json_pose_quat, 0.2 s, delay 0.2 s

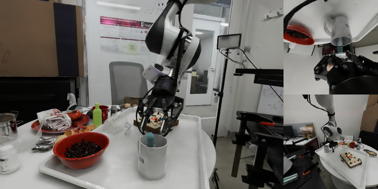R 457 130 142, -1 77 -63, -100 -1 0, 46. Camera 338 484 307, 39 -90 -19, -92 -40 3
{"arm": {"position": [0.457, 0.130, 0.142], "rotation": [0.301, -0.641, 0.637, 0.305], "gripper": 0.046}}

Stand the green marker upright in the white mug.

{"arm": {"position": [0.457, 0.108, 0.169], "rotation": [0.301, -0.641, 0.636, 0.305], "gripper": 0.083}}
